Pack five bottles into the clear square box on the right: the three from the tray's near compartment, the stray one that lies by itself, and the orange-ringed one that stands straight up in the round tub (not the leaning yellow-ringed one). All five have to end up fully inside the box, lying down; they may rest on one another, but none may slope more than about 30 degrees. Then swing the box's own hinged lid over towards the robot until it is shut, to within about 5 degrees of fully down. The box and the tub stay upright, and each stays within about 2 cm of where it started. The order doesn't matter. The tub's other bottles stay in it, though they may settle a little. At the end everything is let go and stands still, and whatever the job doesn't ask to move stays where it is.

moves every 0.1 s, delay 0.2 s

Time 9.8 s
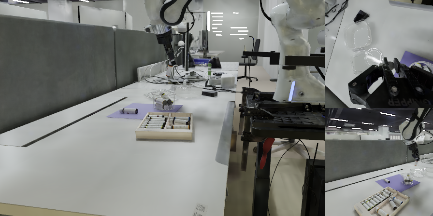C511 R515523658529587540507540409021e582404575

R518496535510521516490
R517495535510521516490
R517495536510521516490
R516495537510521517490
R516496538510521516490
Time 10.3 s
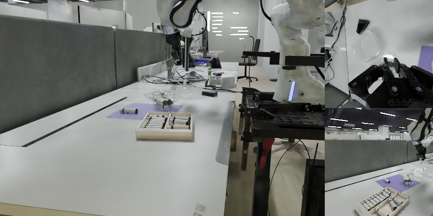C511 R523523671524587543474548416021e584403577

R516499539510521516490
R515502540510521516490
R514507542511522516490
R514511542511522516490
R513515542511522515490
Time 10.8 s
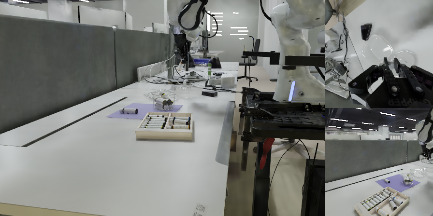C511 R531523684518587546444548432021e583403579

R513518542511522515490
R512520542511522515490
R511522542511522515490
R505517531508516511490
R504518528507514510490
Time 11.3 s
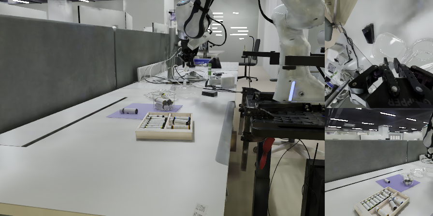C511 R539529697516585551420541457021e577408582

R501516525507513509490
R500515525507513510490
R498512521505510507490
R497511520505508506490
R495510519504507506490
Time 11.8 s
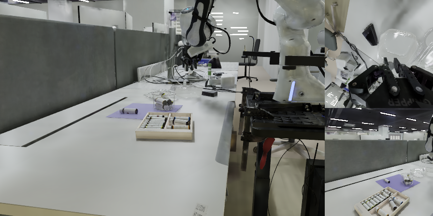C511 R543534703515583553410534472021e571414584

R494509519504507506490
R494509518504506505490
R494508518504506505490
R494508517504505504490
R494508517504505504490
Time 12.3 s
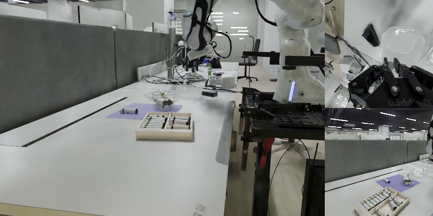C511 R545537707516582555406530482021e568417586

R493508516503504504490
R492506514503503503490
R491505511502502502490
R490503510
R490503509
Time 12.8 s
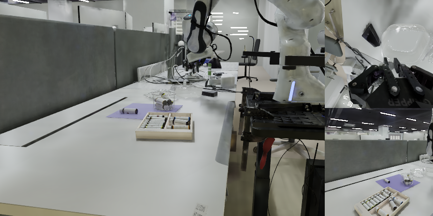C511 R546538709516581556405527488021e566420587

R491503508
R493503507
R495502506
R498501504
R499500501
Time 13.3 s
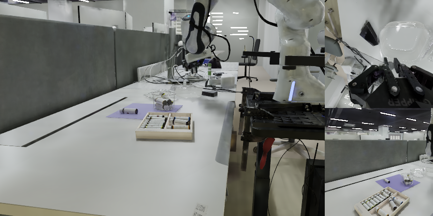C511 R544539711515581557404526488021e565421588

hold
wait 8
R501513496
R502527494
R504540493500501500490
R506546496
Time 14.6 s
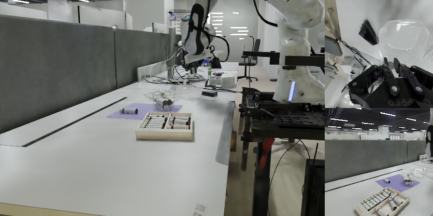C511 R543540711515581557404526488021e564423588

R507538500
R506534504
R504529506502501500490
R501526507
R500521507
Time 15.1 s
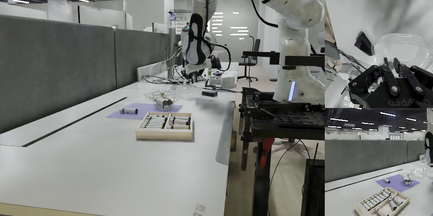C511 R545554708516581556404526489021e560429590

R500519508
R500517508
R500516507
R500515507
R500515507
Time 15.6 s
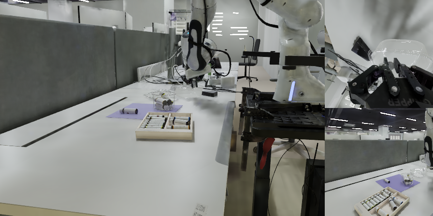C511 R545559708516581556404526490021e558434591

R500515507
R501514507
R501511507
R501508506
R501506506
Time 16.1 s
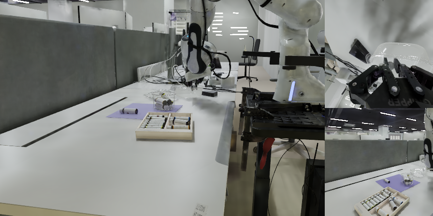C511 R545563708516581557404526490021e557436592

R501505506
R501505505
R501504504
R500502502
hold
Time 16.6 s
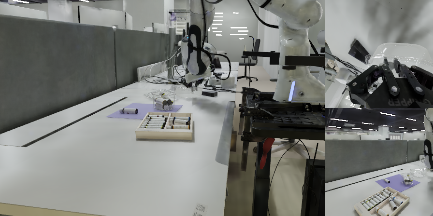C511 R545564709516581557404526490021e556438593

hold
hold
hold
hold
hold
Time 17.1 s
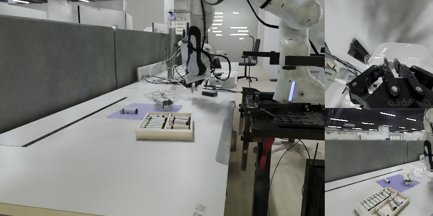C511 R545564710516580557404526490021e556439594

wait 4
R501499498499500500514
R501499498499500500514
R501492498499500500514
R501484498499500500507
R501471498
R502461496
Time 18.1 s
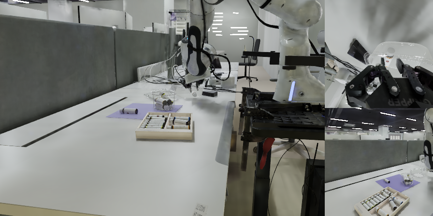C511 R544564710515580557404525490035e557437593

R503456483497497497500
R503455468494494496500
R503464455492491495500
R503473448491490495500
R504483445491489494500
